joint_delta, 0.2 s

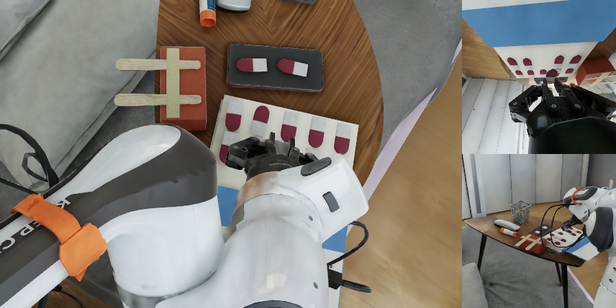R joints 88 -20 -139 -109 31 148 -68, 479 -547 58, 65 -8 -76, 17 98 4, 25. Camera 299 -480 629, 27 0 -96, 10 -99 3

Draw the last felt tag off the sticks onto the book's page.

R502453499551485470479475
